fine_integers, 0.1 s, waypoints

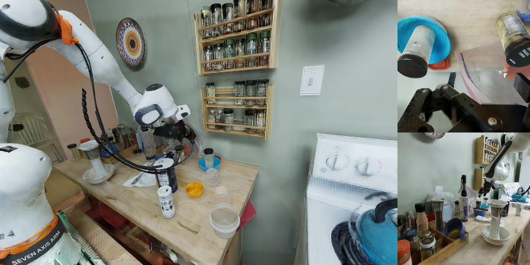R 607 -56 145, 47 -1 -88, 2 100 0, 80. Camera 8 -547 482, 77 53 -35, 54 -84 -9
60714,-5556,14532,258,26569,-127,8047

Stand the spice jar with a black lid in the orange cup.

59517,-2091,14514,408,26507,-117,8016
